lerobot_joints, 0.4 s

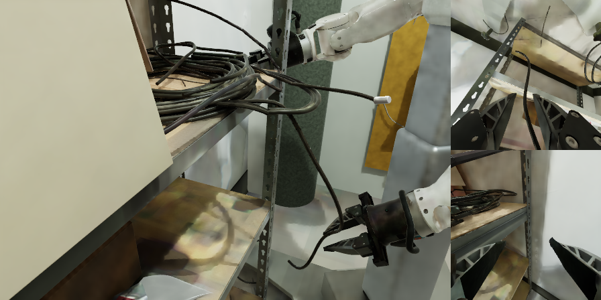R joints -124 -93 97 -99 0 -9 8, 362 -230 -34, 96 1 -29, -1 -100 -4, 78. L joints 91 -75 -18 -32 112 40 5, 224 108 -291, 73 -33 -59, 19 94 -29, 31. Camera 471 585 170, -8 -88 -46, -100 9 -1
{"right_j1.pos": -123.6, "right_j2.pos": -92.7, "right_j3.pos": 96.8, "right_j4.pos": -99.2, "right_j5.pos": 0.4, "right_j6.pos": -9.1, "right_j7.pos": 7.7, "right_grip.pos": 100, "left_j1.pos": 90.5, "left_j2.pos": -74.7, "left_j3.pos": -17.7, "left_j4.pos": -31.9, "left_j5.pos": 111.6, "left_j6.pos": 40.1, "left_j7.pos": 5.2, "left_grip.pos": 39}

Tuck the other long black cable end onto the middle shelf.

{"right_j1.pos": -123.6, "right_j2.pos": -92.7, "right_j3.pos": 96.8, "right_j4.pos": -99.2, "right_j5.pos": 0.4, "right_j6.pos": -9.1, "right_j7.pos": 7.7, "right_grip.pos": 100, "left_j1.pos": 88.7, "left_j2.pos": -79.7, "left_j3.pos": -18.6, "left_j4.pos": -23.5, "left_j5.pos": 110.1, "left_j6.pos": 40.5, "left_j7.pos": 8.6, "left_grip.pos": 33}
